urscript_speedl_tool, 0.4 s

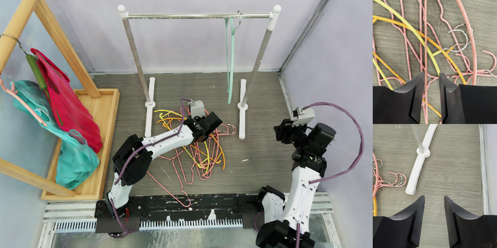R 389 737 368, -11 43 90, 99 1 12, 34. L 60 864 421, -3 73 69, 98 -9 15, 24. Camera 947, 1 89 46, 100 -1 0

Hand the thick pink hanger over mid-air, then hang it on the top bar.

speedl(in_tool([0.000, 0.000, 0.000, 0.00, 0.00, 0.00]), a=5) # right
rq_move(156) # right
speedl(in_tool([-0.001, -0.001, 0.000, -0.01, 0.00, 0.01]), a=5) # left
rq_move(185) # left
